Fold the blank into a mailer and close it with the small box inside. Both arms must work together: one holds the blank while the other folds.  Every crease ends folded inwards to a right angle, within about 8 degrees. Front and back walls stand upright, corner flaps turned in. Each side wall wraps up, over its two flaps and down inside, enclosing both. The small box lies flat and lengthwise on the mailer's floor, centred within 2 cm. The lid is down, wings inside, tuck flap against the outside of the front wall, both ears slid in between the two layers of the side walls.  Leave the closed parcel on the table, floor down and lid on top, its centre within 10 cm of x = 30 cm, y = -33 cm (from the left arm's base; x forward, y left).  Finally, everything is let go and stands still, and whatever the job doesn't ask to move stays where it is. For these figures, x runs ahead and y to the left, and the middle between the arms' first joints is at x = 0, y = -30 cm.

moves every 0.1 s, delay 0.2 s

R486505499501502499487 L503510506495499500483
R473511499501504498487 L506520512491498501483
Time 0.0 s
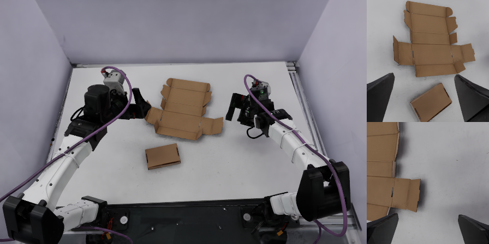C559 R550709382487573567595528488089 L456681378542542580590468470088

R470512499502505497490 L507523513489498501487
R467514502503507497485 L509522515488497501481
R470513505504511497486 L511517516489497500482
R474509507505511498490 L511510516492497499488
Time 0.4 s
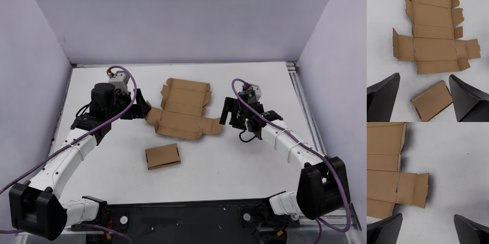C559 R542713380488575566596525489075 L457689381540551576591466474069

R471510506506511498486 L511515516490496500481
R470507508507512498486 L510519516489496500482
R473503509507511498490 L510515515490496500487
R470503509507511498486 L510517515490496500481
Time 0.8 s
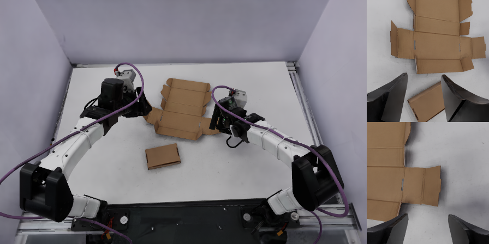C559 R532719378494575566596521484055 L459696386538560570591464481043

R472496514509512499486 L509515512490496500482
R472492515510511500490 L510513513491497500488
R477492513509509500500 L509509511493497500500
R488489512508508501500 L508509509494498500482
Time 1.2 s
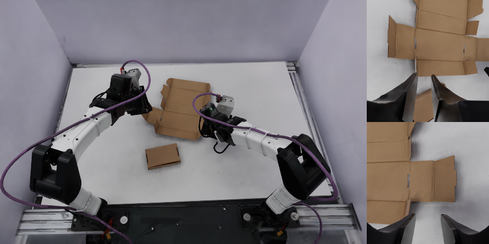C559 R523725377501575566596517479037 L462703390536569563592463488018

R494487513507507501500 L507507507495498500482
R497485512507506501500 L507506508495498501490
R496485511506504501500 L507505507495498501500
R496487510505503501500 L507504506496499501500
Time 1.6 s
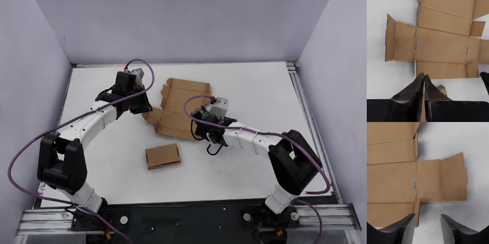C559 R519726377505573568595517475037 L463708393535573559592462492000

R496488509505503501500 L506503505496499500500
R496490507504502500500 L506503505496499500500
R498495504 L506503505497499500500
R500498502 L505501504
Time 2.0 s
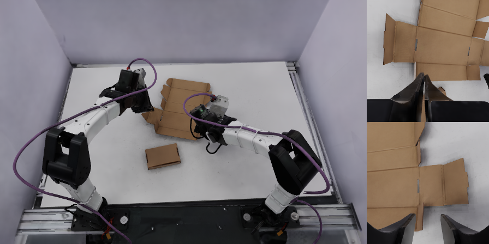C559 R518723379506571570595519474037 L464710394534576556593463495000

L504499502
L504497502
L505496502
L505496502
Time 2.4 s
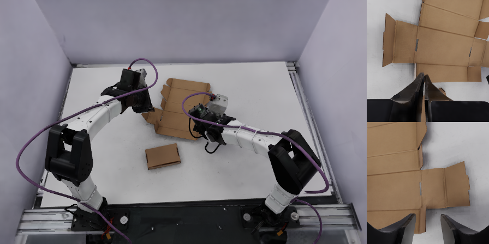C559 R518722380507569572594519473037 L464712395533578554593463497000

L504496502
L502498501
hold
hold
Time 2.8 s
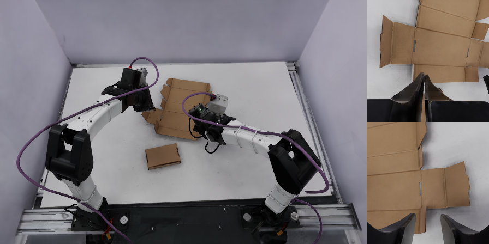C559 R518722380507569572594519473037 L465711395534577554593462496000

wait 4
R497511499500500501500
R493522498
R488529497
R485535493
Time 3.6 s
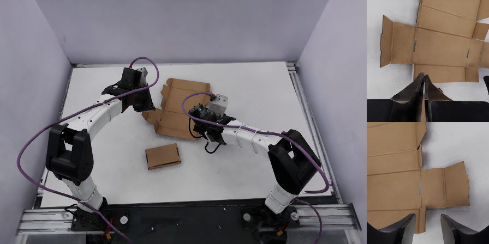C559 R518722380507569572594519473037 L465711395533577554593463497000

R486531492499500498500
R488523493500499495500
R490516497499497489492
R488509500499495483492
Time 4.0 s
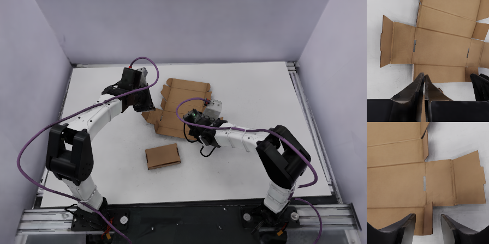C559 R513731379506571570595517474037 L465711395533577554593463497000

R491502502499496486475
R498501499500497489479
R508502495499498492486
R509503496499499493500
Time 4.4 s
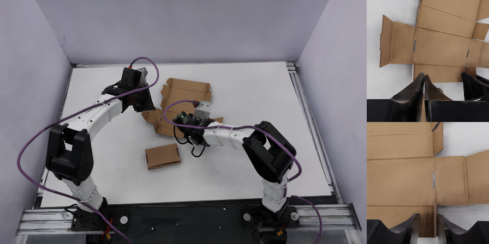C559 R508733380510571570597508477016 L465711395533577554593463497000

R507503496500499495500
R506502497500499496500
R504502497500499497500
R503502497500499497492
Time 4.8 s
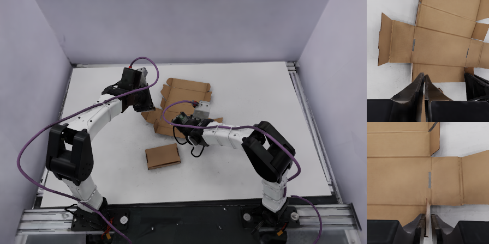C559 R509733379513571570597505477008 L465711395533577554593463497000

R503503497499499498492
R502503497
R502503497
R502503498
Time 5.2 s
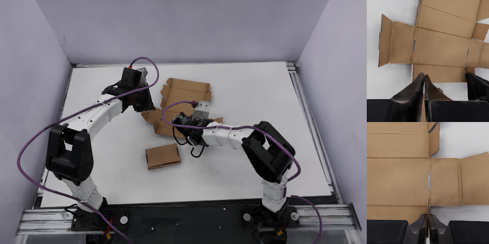C559 R510733379514570570598503478001 L465711395533577554593463497000

R502503498
R501502498
hold
R502500499492498502500
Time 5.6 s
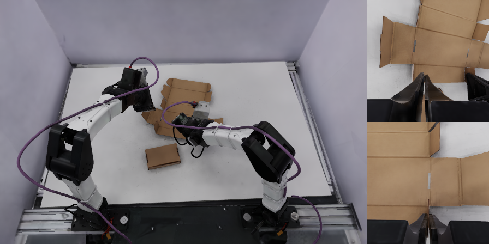C559 R510734379514570570598502479001 L465711395533577554593463497000

R505500499485496503500
R506499499478494505500
R505496501475494506500
R504497500473493506500 L512509497
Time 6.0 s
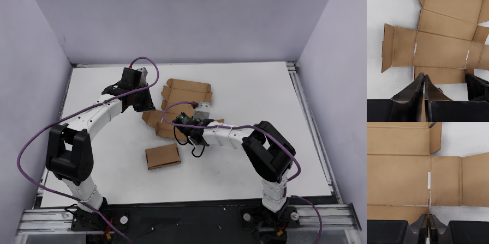C559 R511735378513575565598500480001 L465711395533577554593463497000

R501500497472491506500 L524517495
R499503494477492505500 L525518495
R499503493478492504500 L526525493
R498501493480493504500 L521526495
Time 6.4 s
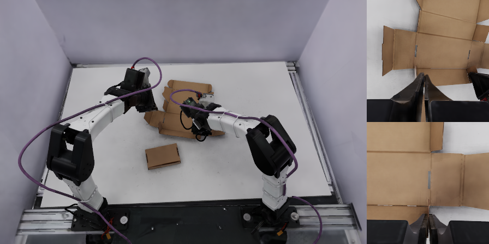C559 R514734380508588547599500484001 L469712395534577554593463495000

R496499497481494505500 L519524496500497500500
R498498498486496505500 L514518498
R498498498488497504500 L512515498
R498498497489497504500 L509513500500497500500
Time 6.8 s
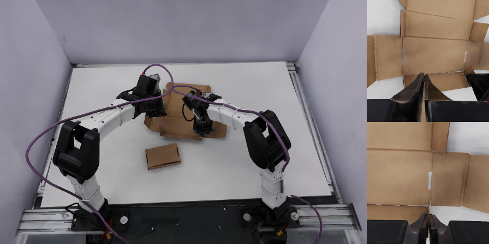C559 R515735379505595532599499489001 L477718392534577553593463495000

R496498500489497504500 L509514498
R497498502491498504500 L509516497
R497497502492498504500 L507515497
R497497501492498504500 L505514497
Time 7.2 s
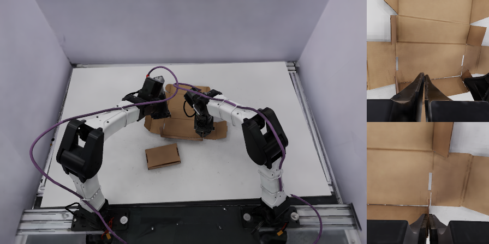C559 R515735378504597523600498492001 L481720392534577554592462495000

R497497502493499504500 L505514497
R497497503493499504500 L505514496
R497497503494499504500 L504513497
R496497503495500504500 L501511497
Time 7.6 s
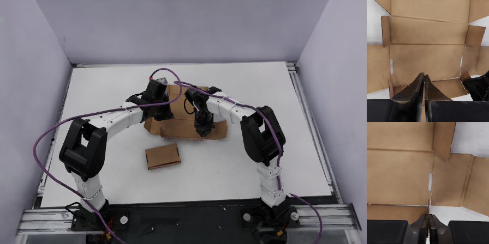C559 R516735377503598517600498494001 L484722392534577554592462496000

R496497503497500504500 L499509498
R496497503498500504500 L498508498
R496497503498501504500 L498508498
R496497504499501503500 L498508497
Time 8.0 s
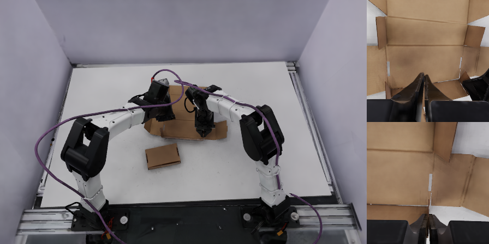C559 R516736377502599514600499495001 L485723392534577554592462496000

R497497504 L498508497
R498498502 L499506498
L499502500
L500500501
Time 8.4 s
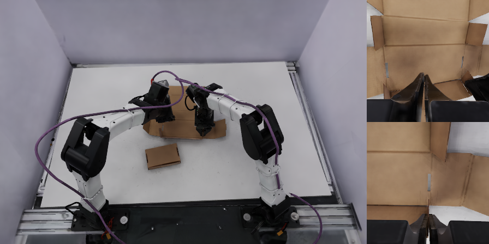C559 R515735378500599513600501494001 L484724391533578554593463497000

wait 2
L500502500
L500505500
L500507499
L500509499
L500510499
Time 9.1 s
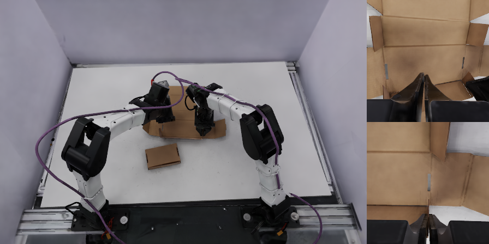C559 R515735378500599513600501494001 L485725391533577554593463497000

L501508500
L501508500
L501508501501501500500
L501508501
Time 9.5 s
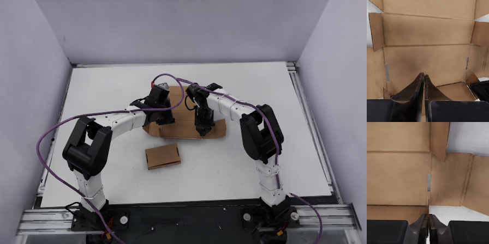C559 R515735378500599513600501494001 L484728391533578554593463497000

L501509500
L501509500
L501507500
L501507500500502500500
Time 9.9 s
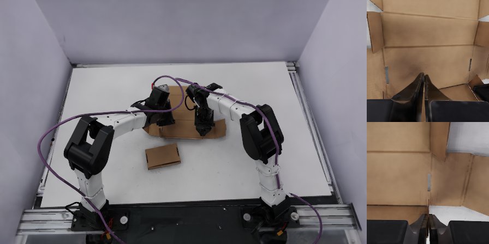C559 R515735378500599513600501494001 L484731391533578554593463497000

L502508501
L501508500
L501509499
L501509499
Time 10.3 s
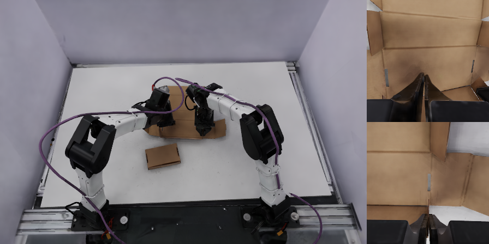C559 R515735378500599513600501494001 L485733391533577554593463497000

L501507500
L501506500
L501505499
L501504500
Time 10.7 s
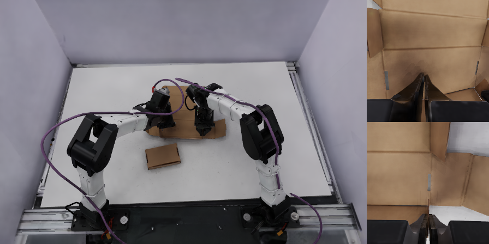C559 R515735378500599513600501494001 L484736391533578554593463497000

L501505500
L501505499
L501506499
L501505499
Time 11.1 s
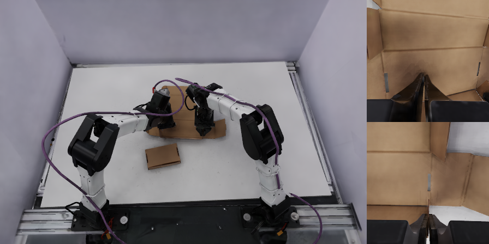C559 R515735378500599513600501494001 L485737391533577554593463497000

L501505499
L501505499
L501505499
L501505499
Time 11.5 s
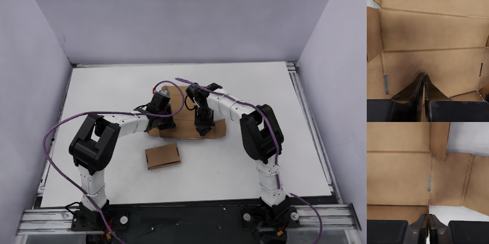C559 R515735378500599513600501494001 L485738391533577554593463497000

L500506499
L500507498
L500508497
L499508497
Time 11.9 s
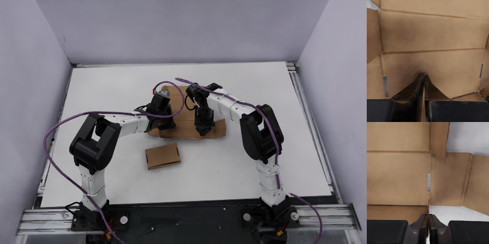C559 R515735378500599513600501494001 L485739392533577555593462497000

L499508496498502501500
L499508495498502502500
L498508495498502502500
L498508495498502502500
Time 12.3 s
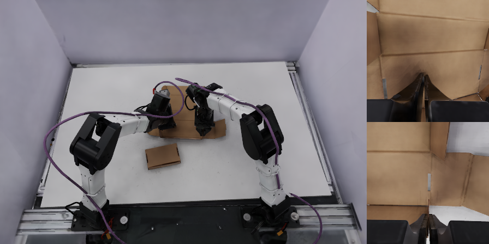C559 R515735378500599513600501494001 L485739392534576556592462496000

L498508495498502502500
L500500500500500500500
hold
L500499500
hold
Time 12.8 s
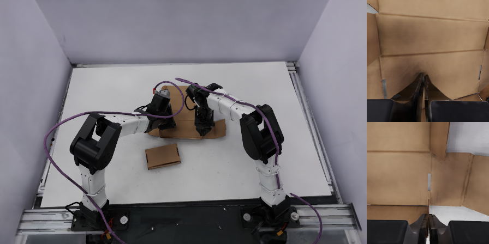C559 R515735378500599513600501494001 L485739392534576556592462496000

R500500500500500500514 L500501500
R500500500500500500512 L500503500
R500500500500500500522 L500503500
R500500500500500500512
R500500500500500500509
hold
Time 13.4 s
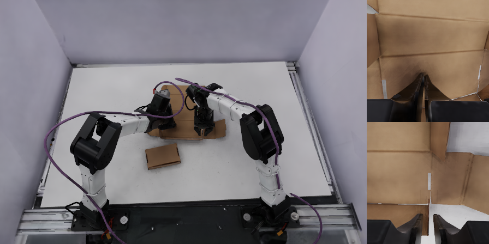C559 R515735378499599513600501494019 L485739392534576556592462496000

L499501499
L499501499
R500485498504500499500 L499501499
R500470495509499498500 L499501499
R500457494513499498500 L499501499
R500458492514499498500 L499501499
R500469490513499497500 L499501499
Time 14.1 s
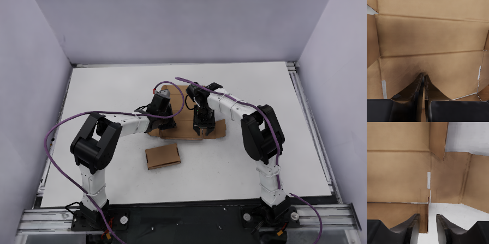C559 R515732378499599516600501495023 L485739392534575556592461496000

R501489483513499496500 L499501499
R501503478516499495500 L499501499
R498506474521498497494 L499501499
R492501478527497500494 L499501499
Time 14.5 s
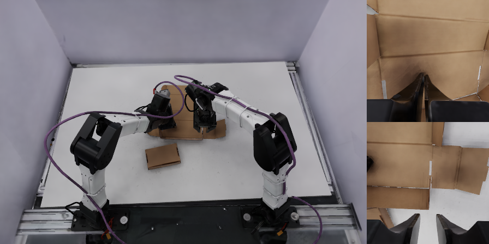C559 R515722374500596527600501498023 L485739392534575556592461496000

R488497490528498502492
R487497500526499503500 L499501499
R484506511526500503491
R483515514526499503493
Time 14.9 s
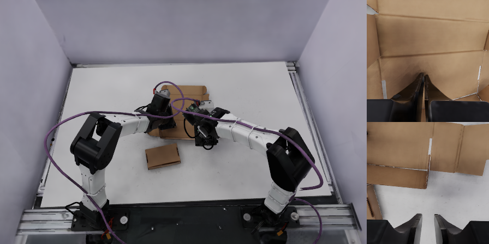C559 R515724362500590543600498505016 L485739392534575556592461496000

R481519516525498503493
R479516518525497504500 L499501499
R481506523521498504494
R486501523517499503500
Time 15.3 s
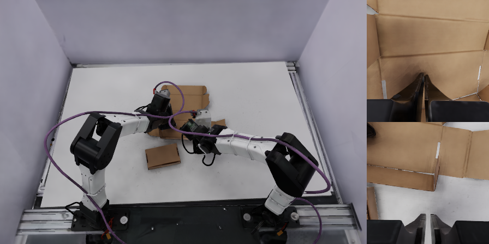C559 R512731361498582558600497508004 L485739392534575556592461496000

R491497526512500501500 L499501499
R496499525508500499500 L499501499
R500501523505500498500 L499501499
R500499522504501498500
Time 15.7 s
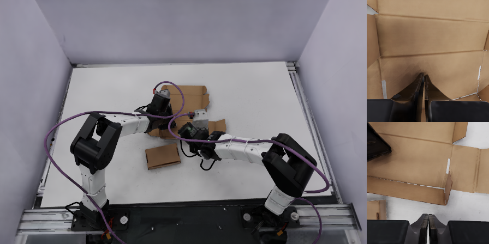C559 R508731366492573568600501510000 L485739392534575556592461496000

R497496521504500499500
R493494520505499500500 L499501499
R493495519504499500500 L499501499
R494496519504499500500 L499501499
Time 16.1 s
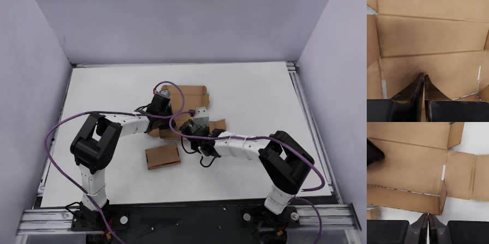C559 R510732369495573568600499509000 L485739392534575556592461496000

R493496520503499501500
R493496517503499501500
R492497514503499501500 L499501499
R492497511503499501500
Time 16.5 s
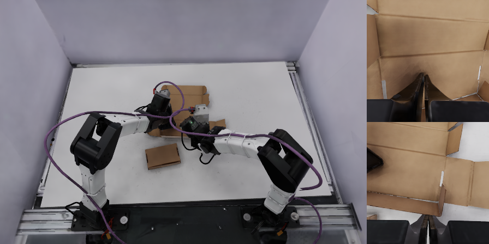C559 R510731372495573568600498509000 L485739392534575556592461496000

R491497509503499501500 L499501499
R492497509503499501500
R491497509503499501500
R493498508503499501500 L499501499
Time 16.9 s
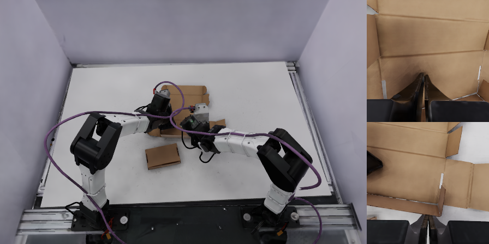C559 R510731373495573568600498509000 L485739392534575556592461496000

R495498506
R498498503 L499501499
R499499502 L499501499
hold
